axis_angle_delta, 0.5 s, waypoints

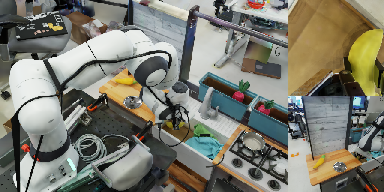R 589 -96 -68, 17 11 -98, 76 62 20, 26. Camera -215 -586 1061, 54 47 -70, 66 -75 0

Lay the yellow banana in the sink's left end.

position: 0.0 0.3 -0.2; rotation: 0.38 0.31 -0.87 2.2; gripper: 0.0
